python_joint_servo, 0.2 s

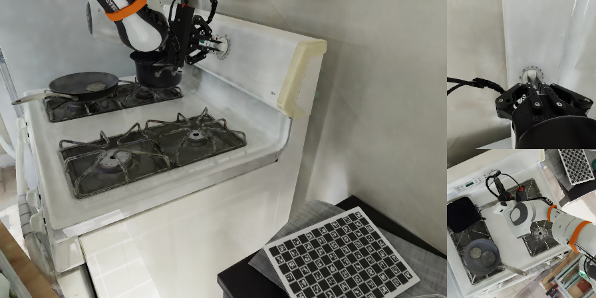R joints 8 15 8 -118 -128 139 52, 730 116 217, 93 -27 -25, -24 7 -97, 17. Camera 70 -466 410, 66 53 -53, 65 -76 4
arm.servo_j([0.134, 0.262, 0.143, -2.065, -2.232, 2.430, 0.903])
arm.gripper.move(0.017)

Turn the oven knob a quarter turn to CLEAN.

arm.servo_j([0.132, 0.257, 0.143, -2.068, -2.239, 2.442, 0.895])
arm.gripper.move(0.004)
